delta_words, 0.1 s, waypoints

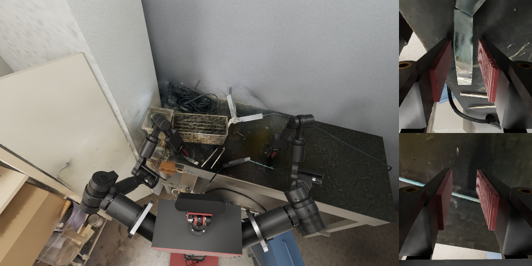R 480 1222 592, -3 100 -2, 100 2 -9, 25. L -60 1292 609, 40 89 -21, 47 0 88, 27. Camera 1314, 2 85 52, 100 -2 0

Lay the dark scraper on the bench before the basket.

R away 1 tipaway 0 close 1 L left 2 down 1 away 1 tipaway 0 open 4
